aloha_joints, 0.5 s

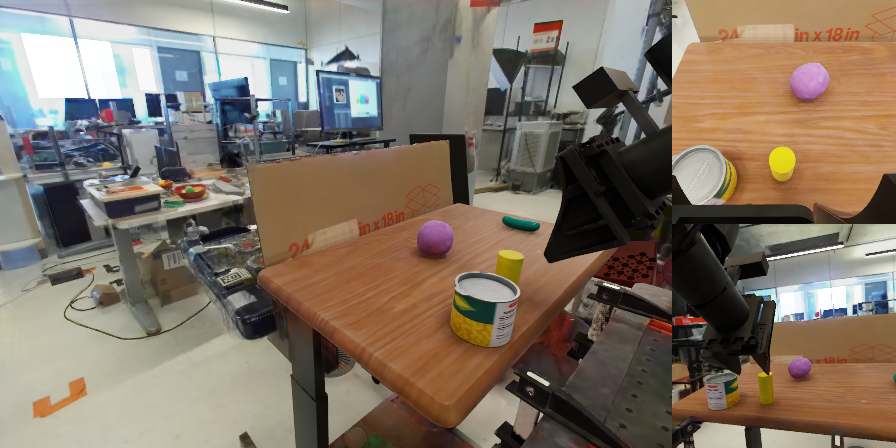R joints 3 82 45 -2 0 0, 377 21 87, 78 4 -63, 5 -100 0, 53. Camera 260 439 240, 75 -57 -33, -61 -80 -1
[0.058, 1.432, 0.786, -0.035, 0.005, 0.000, 0.72]

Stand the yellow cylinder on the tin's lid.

[0.058, 1.550, 0.816, 0.051, 0.005, 0.000, 0.72]
